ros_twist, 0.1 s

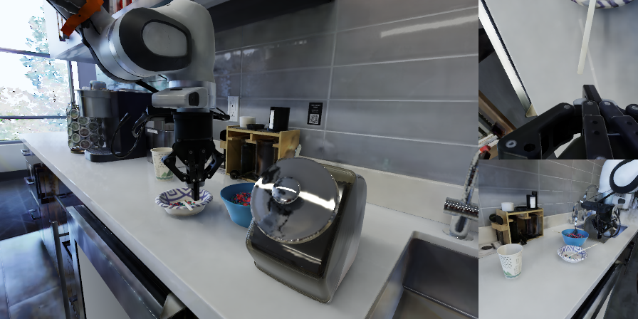R 368 -144 99, -3 -3 -100, 82 -57 -1, 1. Camera -6 -442 280, 86 46 -22, 48 -88 3

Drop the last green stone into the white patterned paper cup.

twist: {linear: {x: 0.011, y: 0.110, z: 0.024}, angular: {x: -0.03, y: 0.01, z: 0.04}}
gripper: {position: 0.000}
